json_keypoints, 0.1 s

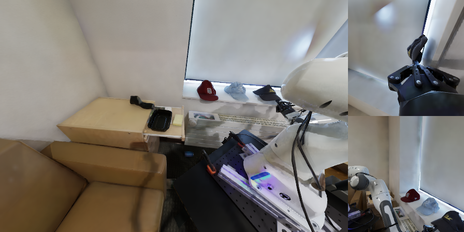R 189 -783 96, 83 -50 25, 16 -23 -96, 1. Camera 72 400 480, 63 -45 -63, -54 -84 5
{"arm": {"points": [89.4, -723.8, 65.3, 187.4, -780.9, 105.7, 190.6, -785.6, 86.0]}}

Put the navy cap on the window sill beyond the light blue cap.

{"arm": {"points": [89.4, -723.2, 66.4, 184.4, -775.7, 125.7, 193.8, -789.5, 67.5]}}
